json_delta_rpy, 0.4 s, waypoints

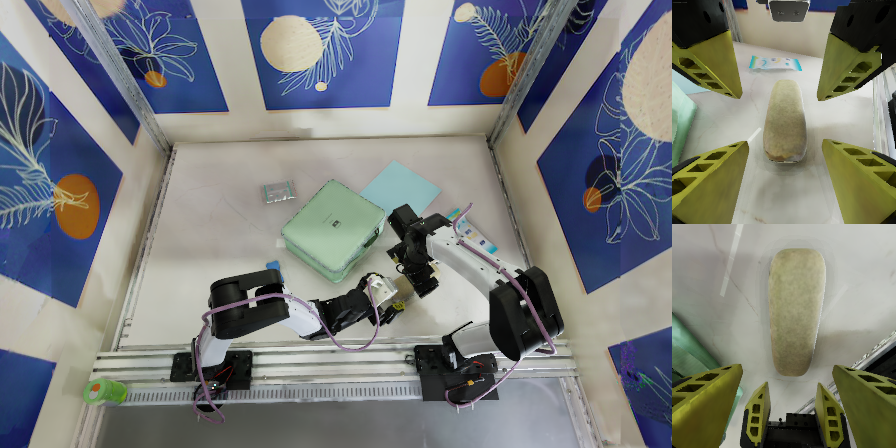R 203 -205 75, 2 1 -100, -87 -49 -2, 89. L 167 -159 50, 47 -79 -38, -85 -52 2, 72. Camera -154 -23 971, 50 1 -86, -3 -100 -2

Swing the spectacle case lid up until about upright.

{"right": {"grip": 0.94}, "left": {"position": {"x": 2.3, "y": -4.5, "z": -45.1}, "rotation": {"roll": 2.4, "pitch": 0.7, "yaw": -1.0}, "grip": 0.74}}
